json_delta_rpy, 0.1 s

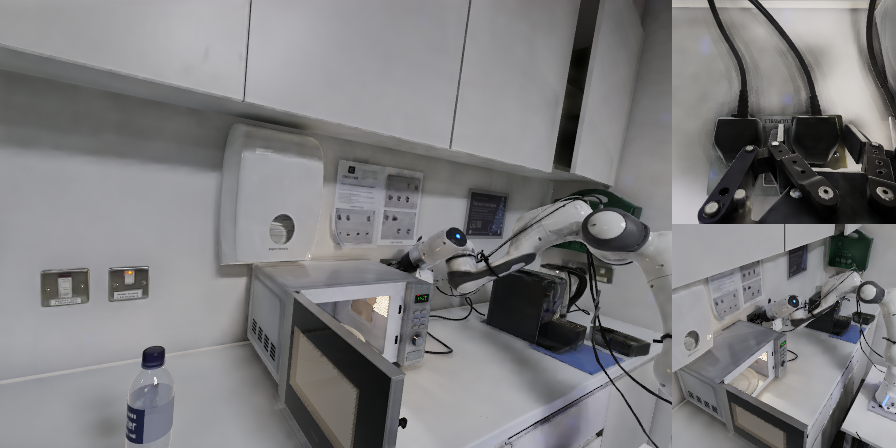R 817 155 190, 82 3 -58, -4 100 0, 62. Camera -119 960 484, 86 -51 -10, -50 -86 10

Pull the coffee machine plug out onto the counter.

{"arm": {"position": {"x": -1.0, "y": -0.2, "z": 0.9}, "rotation": {"roll": 0.2, "pitch": -0.3, "yaw": 0.0}, "grip": 0.24}}
